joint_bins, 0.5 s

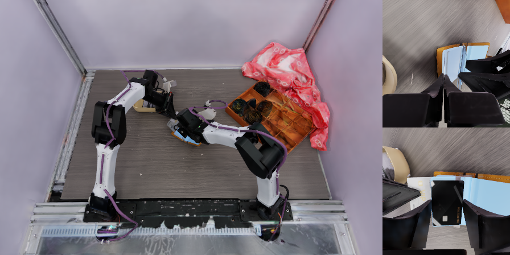R joints 46 110 68 -10 27 78, 363 0 45, 70 7 -71, -45 -73 -51, 57. L joints -16 137 111 -50 46 2, 418 59 50, -4 -74 -67, -38 -61 70, 1. Camera -158 -29 966, 49 1 -87, -1 -100 -2

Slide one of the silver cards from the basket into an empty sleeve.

128 128 128 128 128 128 159 124 124 121 135 127 122 0
